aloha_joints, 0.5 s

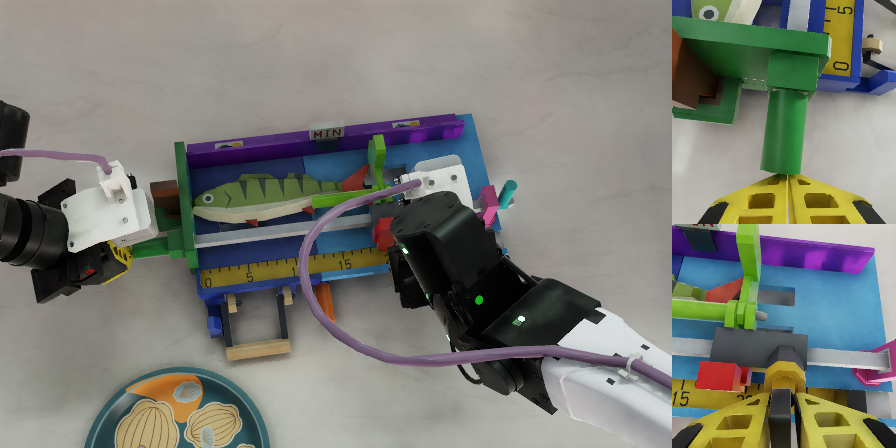R joints 40 82 46 -14 22 17, 323 -124 108, 70 9 -71, 21 -97 8, 11. L joints -7 95 59 -39 32 64, 318 178 72, 14 -55 -82, -97 -25 1, 0. Camera 3 2 859, 40 -5 -91, -3 -100 4
[-0.118, 1.656, 1.024, -0.685, 0.562, 1.119, 0.00, 0.694, 1.423, 0.798, -0.238, 0.381, 0.301, 0.12]

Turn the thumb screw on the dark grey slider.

[-0.118, 1.656, 1.024, -0.685, 0.563, 1.119, 0.00, 0.690, 1.424, 0.802, -0.240, 0.377, 0.472, 0.05]
